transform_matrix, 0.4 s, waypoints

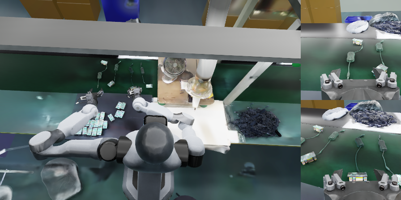R 586 170 98, 82 23 -53, 27 -96 0, 74. L 538 470 130, 89 13 -44, 14 -99 -1, 76. Camera -146 21 1279, 46 0 -89, 4 -100 2
right matrix: 0.508 0.275 0.816 0.586 0.149 -0.962 0.231 0.170 0.848 0.004 -0.530 0.098; gripper: 0.074
left matrix: 0.433 0.136 0.891 0.538 0.055 -0.991 0.125 0.470 0.900 -0.005 -0.436 0.130; gripper: 0.076

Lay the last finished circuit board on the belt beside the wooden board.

right matrix: 0.513 0.274 0.813 0.586 0.148 -0.962 0.231 0.170 0.846 0.002 -0.534 0.097; gripper: 0.075
left matrix: 0.434 0.137 0.890 0.538 0.055 -0.991 0.126 0.470 0.899 -0.006 -0.437 0.130
